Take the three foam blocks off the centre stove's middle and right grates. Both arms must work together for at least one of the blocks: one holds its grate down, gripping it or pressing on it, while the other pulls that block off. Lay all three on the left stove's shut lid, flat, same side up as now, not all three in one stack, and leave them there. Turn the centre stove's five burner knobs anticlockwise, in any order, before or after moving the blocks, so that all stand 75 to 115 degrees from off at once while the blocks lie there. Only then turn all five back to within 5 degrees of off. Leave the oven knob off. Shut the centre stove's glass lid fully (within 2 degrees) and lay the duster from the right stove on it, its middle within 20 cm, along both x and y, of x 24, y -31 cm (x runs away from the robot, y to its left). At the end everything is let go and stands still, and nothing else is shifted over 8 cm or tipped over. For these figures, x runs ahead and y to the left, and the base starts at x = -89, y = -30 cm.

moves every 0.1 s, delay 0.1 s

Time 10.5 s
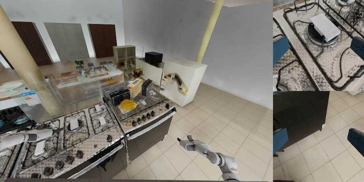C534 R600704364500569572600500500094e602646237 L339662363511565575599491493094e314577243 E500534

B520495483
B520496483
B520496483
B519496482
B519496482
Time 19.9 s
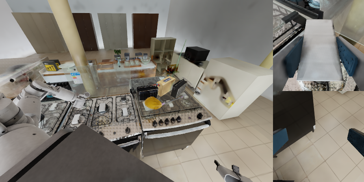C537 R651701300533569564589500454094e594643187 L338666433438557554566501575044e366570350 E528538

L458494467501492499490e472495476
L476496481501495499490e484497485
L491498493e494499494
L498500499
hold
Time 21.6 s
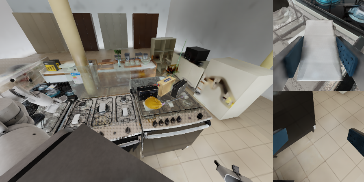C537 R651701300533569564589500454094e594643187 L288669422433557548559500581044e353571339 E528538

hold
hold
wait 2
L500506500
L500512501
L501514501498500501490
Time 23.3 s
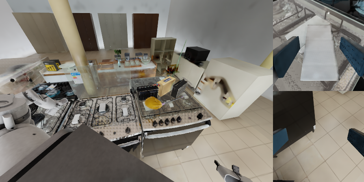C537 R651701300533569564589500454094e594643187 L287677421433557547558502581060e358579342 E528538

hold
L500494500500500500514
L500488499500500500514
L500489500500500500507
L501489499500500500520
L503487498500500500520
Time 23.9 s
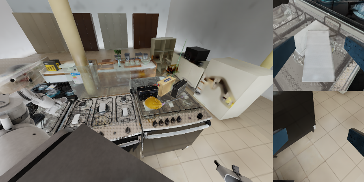C537 R651701300533569564589500454094e594643187 L287673421433557547559502581079e355576340 E528538

L503486498501500499511
L503487498
L501492498
L500497500
hold
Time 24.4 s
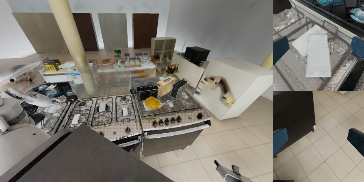C537 R651701300533569564589500454094e594643187 L288668420433557548559501581094e351571336 E528538

hold
L506500504500501501500e502501503
L524500516499505502500e508502508
L549500532498510504500e514505514
L575501544499514505500e522509519
L599505547499518506500e528514522
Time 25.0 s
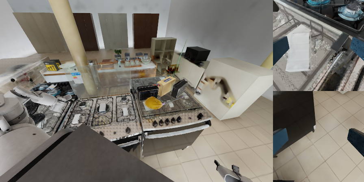C537 R651701300533569564589500454094e594643187 L302668430436555554566505575094e355573340 E528538

L621508544498520506500e534519523
L640512535498521505500e540524522
L653514521499522503500e544529519
L659514503499521501500e546533514
L658511485499519499500e548538508
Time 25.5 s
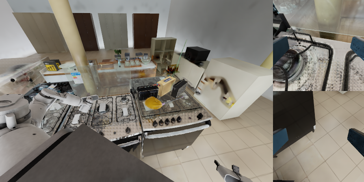C537 R651701300533569564589500454094e594643187 L372672447455551573588513545094e375585350 E528538

L650508468499516497500e548541501
L635504455499513496500e547542494
L618500447498510494500e544541488
L597497444496507493500e540538483
L576495445495504494500e536534480
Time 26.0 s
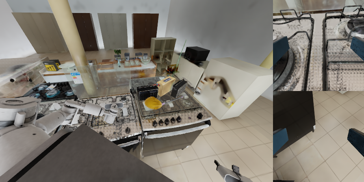C537 R651701300533569564589500454094e594643187 L443674427478555580597508521094e398605349 E528538

L557494450495501494500e531530479
L541495458495500495500e525524481
L526497469495500497500e517516485
L514499482497500498500e510509491
L505500493e503504496
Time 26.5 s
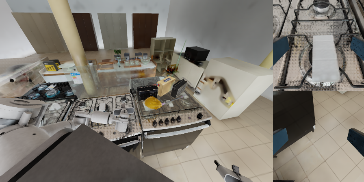C537 R651701300533569564589500454094e594643187 L468672406485564576598501518094e412618340 E528538

hold
hold
hold
hold
L501505500500499500478
L502511501500498500478
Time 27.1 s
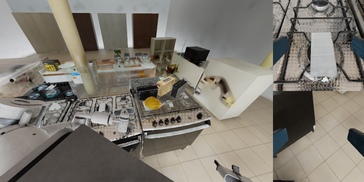C537 R651701300533569564589500454094e594643187 L468672405485564575598501519090e413619339 E528538

L502514501500498500487
L502514501
L503514502500499500500
L502508501
L501508500
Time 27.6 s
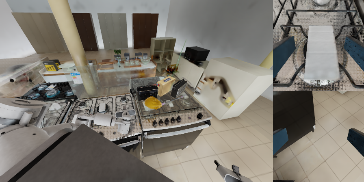C537 R651701300533569564589500454094e594643187 L469679406483564575598501522074e416621338 E528538

L500511500
L500509500
L500504500500500500460
L500501500500499500460
L500500500500499500460
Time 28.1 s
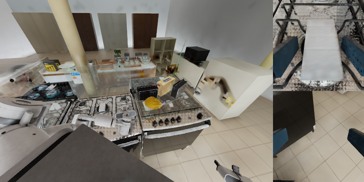C537 R651701300533569564589500454094e594643187 L469682406483564575598501522057e416621337 E528538

L501499500500500499460
L500500499500500499460
L500500500500500500460
L500500500500500500460
L500494500
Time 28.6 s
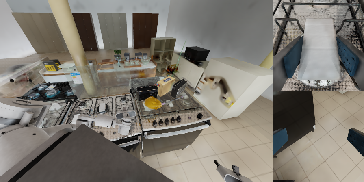C537 R651701300533569564589500454094e594643187 L469682406482564575598501522046e417621337 E528538

L500488500
L500485500
L500485500
L500485500
L500486500
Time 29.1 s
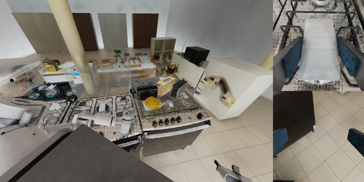C537 R651701300533569564589500454094e594643187 L469677405483564575598501522046e416620338 E528538

L500486500
L500487500
L500493500
hold
hold
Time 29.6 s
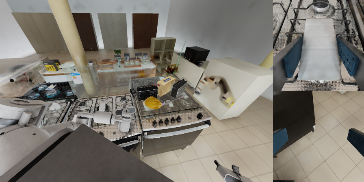C537 R651701300533569564589500454094e594643188 L469671405483564575598501522046e416619339 E528538

hold
R491500506500499501500e498500503
R468500522500495503500e495500512
R438499543501491505500e491499523
R411493558501487506500e487498533
R391483566502482506500e485495541
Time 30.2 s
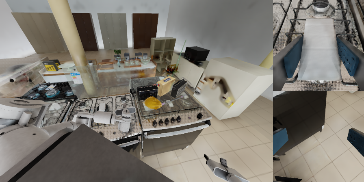C537 R633700313523570567593505462094e591642194 L469671405483564575598501522046e416619339 E528538

R380472567503480504500e484492545
R378462561503479500500e484489546
R383455551504478497500e485486545
R395454539505480495500e486485540
R413458527505483494500e488486533
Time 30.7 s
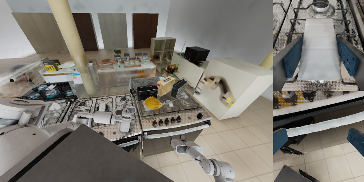C537 R572684343495567574600508499094e584638216 L469671405483564575598501522046e416619339 E528538

R437467517504487494500e491488525
R464480509503493496500e495492515
R487491503501497498500e498497505
R497498501
hold
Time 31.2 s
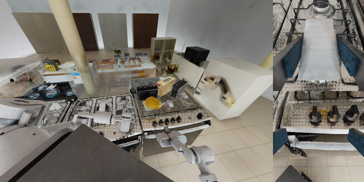C537 R549673350488564575599500516094e580634226 L469671405483564575598501522046e416619339 E528538

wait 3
B502503505
B502505511
B503507516
B503508519
B503508521
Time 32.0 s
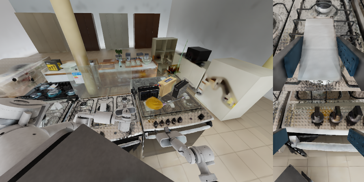C537 R548673350488565575599500516094e580634226 L469671405482564575597501522046e415619339 E528538

B502508521
B502509521
B502509521
B502509521
B502509521
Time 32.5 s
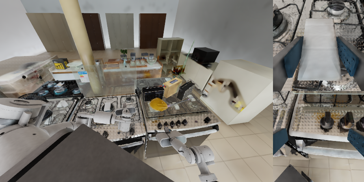C537 R548674350487565575599500516094e580634226 L468672405482564575597501523046e415620339 E528538

B502509522
B502509522
B502509521
B502508521
B503508521
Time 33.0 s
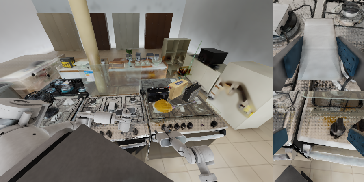C537 R549674353487565575599500517094e582635229 L469673408482564575597501523046e417620341 E528538

B503508521
B503509521
B502509521
B502509522
B502509522
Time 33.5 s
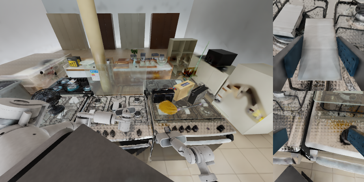C537 R544674349488565575599500515094e575634225 L466672406483564575598501521046e412620340 E528538

B502509522
B503509521
B503509521
B503509521
B502509521
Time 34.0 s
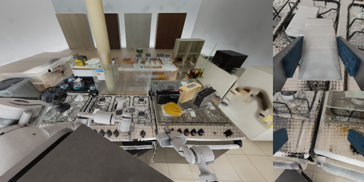C537 R549675349488565575599500516094e582635225 L470673405482564575597501522046e417621339 E528538

B502508521
B502508521
B502508521
B503509521
B503509522
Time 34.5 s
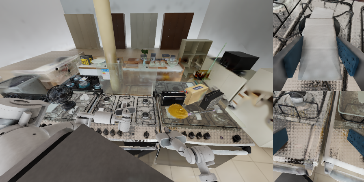C538 R546674349488565575599500515094e577634225 L467672405483564575598501522046e413619339 E528538

B503509522
B503509521
B502509521
B502509521
B502508521
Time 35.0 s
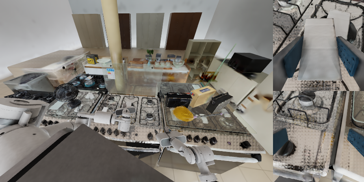C537 R549673350488565575599500516094e581633226 L470671406483564575598501522046e416619340 E528538

B505508521
B507508521
B509509521
B510509521
B510509522
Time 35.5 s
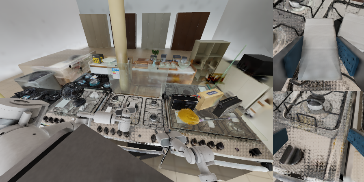C537 R547672347488565575599500516094e579633223 L468670403482564575598501522046e415618337 E528538

B510509522
B509508522
B509508521
B509508521
B510509521
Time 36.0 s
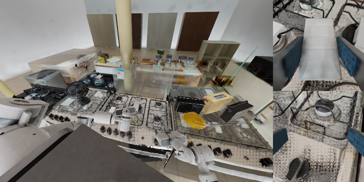C537 R547670348488565575599500516094e578630224 L467668404483564575598501522046e414616338 E528538

B510509521
B510509521
B510508521
B510508521
B510508521
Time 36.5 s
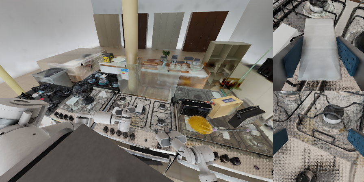C536 R547676350488565575599500516094e579637226 L467674405482564575597501522046e414622339 E528538

B510509522
B510509522
B510509521
B510508521
B510508521
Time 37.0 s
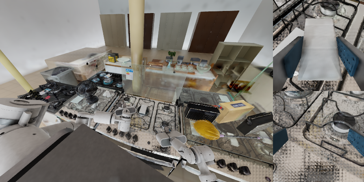C537 R549674352487565575599500516094e581634228 L469672407482564575597501523046e416620341 E528538

B510508521
B510508521
B510508521
B510508521
B510509521
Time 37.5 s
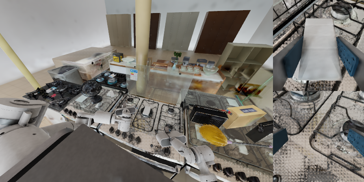C537 R549672350487565575599500517094e582633226 L469670405482564575597501523046e416618338 E528538

B510509522
B510509522
B510508522
B510508521
B510508521
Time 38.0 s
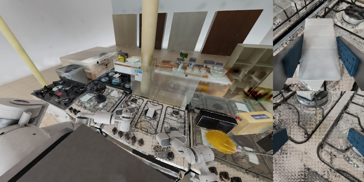C537 R541673349488565575599500516094e573634225 L462672405482564575597501522046e409619339 E528538

B510508521
B510508521
B510508521
B510508521
B510508521
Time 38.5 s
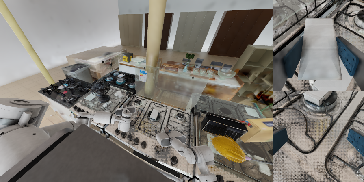C537 R546675355488565575599500516094e578635231 L467673411483564575598501522046e414621345 E528538

B507506516
B505504510
B503503505
hold
hold
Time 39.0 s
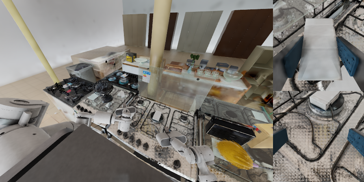C537 R548674349488565575599500515094e580634225 L469672405483564575598501522046e416619340 E528538

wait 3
L500499504501501500490e498498502
L501498515502504500490e492492508
L501496527503508500490e485485515
L499494537504511500490e478478520
L493493543504512501490e472472522
